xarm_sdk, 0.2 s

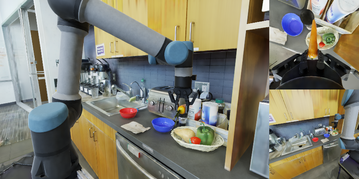R 517 -178 194, 0 0 -100, 34 -94 0, 32. Camera -55 -538 416, 61 77 -19, 78 -63 -2
arm.set_servo_cartesian([517.1, -178.2, 193.8, 179.8, 0.0, 19.6])
arm.set_gripper_position(323)

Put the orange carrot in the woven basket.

arm.set_servo_cartesian([500.6, -217.7, 196.5, 179.8, 0.0, 24.2])
arm.set_gripper_position(0)
